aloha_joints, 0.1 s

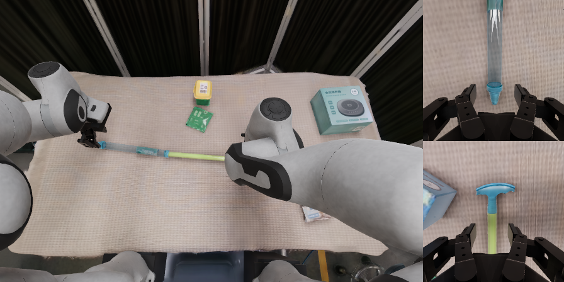R joints 6 2 10 -152 -1 154 62, 408 -137 85, 0 0 -100, -100 2 0, 46. L joints 8 11 10 -138 1 142 67, 441 408 84, -12 1 -99, -99 8 13, 55. Camera 150 -5 853, 37 1 -93, 6 -100 1
[0.141, 0.190, 0.176, -2.407, 0.018, 2.479, 1.169, 0.65, 0.097, 0.043, 0.167, -2.651, -0.013, 2.689, 1.087, 0.54]

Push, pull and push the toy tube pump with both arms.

[0.141, 0.195, 0.176, -2.408, 0.017, 2.486, 1.168, 0.65, 0.095, 0.050, 0.165, -2.650, -0.016, 2.695, 1.087, 0.54]
